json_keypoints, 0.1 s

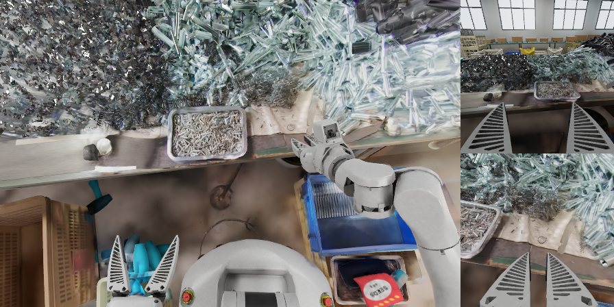R 635 -110 55, 56 17 -81, 29 -96 0, 31. L 340 274 185, 93 4 -36, 4 -100 -1, 119. Camera 360 75 796, 30 3 -95, 3 -100 -2
{"right": {"points": [567.6, -130.8, 151.6, 627.8, -85.7, 54.7, 642.5, -134.9, 54.5]}, "left": {"points": [227.9, 269.8, 228.3, 342.0, 204.7, 184.0, 337.1, 343.6, 185.2]}}

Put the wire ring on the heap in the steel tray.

{"right": {"points": [603.4, -126.4, 143.3, 661.1, -81.8, 44.5, 676.1, -132.1, 44.5]}}
